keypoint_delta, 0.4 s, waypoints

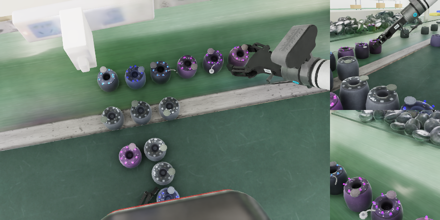R 190 749 359, -57 67 48, 64 1 76, 64. L 2 756 10, 57 38 73, 79 0 -61, 64. Camera 783, 0 96 29, 100 0 0

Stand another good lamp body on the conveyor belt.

R515469474498502495503501503 L502500501479499516518499485
